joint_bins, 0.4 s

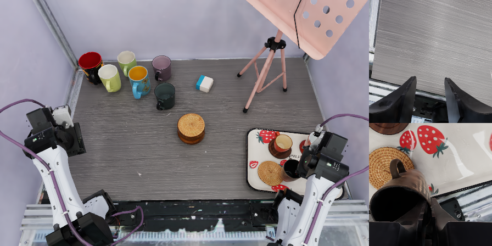R joints -32 35 43 -69 -2 -6, 111 -369 126, 42 -22 -88, -42 -91 3, 6. L joints 29 55 58 -64 7 12, 179 391 176, 48 13 -87, 27 -96 0, 38. Camera -172 10 951, 50 2 -86, -1 -100 -2

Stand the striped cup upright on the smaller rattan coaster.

165 131 124 144 133 138 0 128 128 128 128 128 128 112
